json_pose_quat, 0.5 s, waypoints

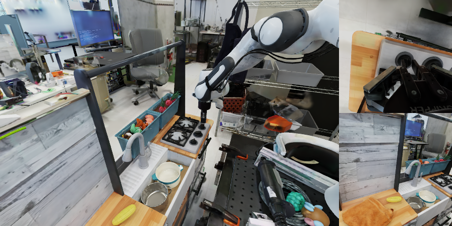R 539 -422 45, -3 1 -100, -29 96 2, 22. Camera 306 434 644, 41 -75 -52, -88 -48 0
{"arm": {"position": [0.539, -0.422, 0.045], "rotation": [0.015, 0.148, -0.989, -0.006], "gripper": 0.022}}

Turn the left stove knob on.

{"arm": {"position": [0.539, -0.365, 0.083], "rotation": [0.013, -0.103, -0.995, -0.004]}}
